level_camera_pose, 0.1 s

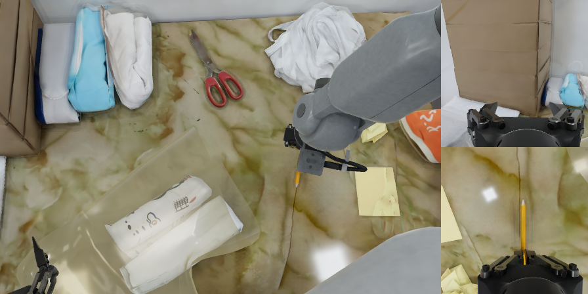R 170 1016 383, 4 97 22, -98 0 20, 7. L -344 850 142, -38 25 89, 92 2 39, 89. Camera 1056, 0 94 35, 100 0 0
R542754346504597522402500520007 L414713285462525589592502539089

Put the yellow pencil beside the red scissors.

R537754350503597522401500513000
